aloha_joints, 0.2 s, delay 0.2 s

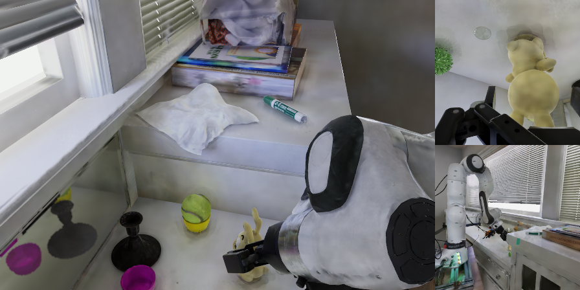R joints 2 2 15 -157 -107 145 152, 427 53 78, 58 -38 -72, 56 83 1, 84. Camera 273 451 546, 42 -74 -52, -87 -49 0
[0.030, 0.038, 0.266, -2.746, -1.867, 2.526, 2.656, 0.95]

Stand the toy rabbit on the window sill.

[0.025, 0.096, 0.258, -2.712, -1.904, 2.496, 2.687, 0.87]
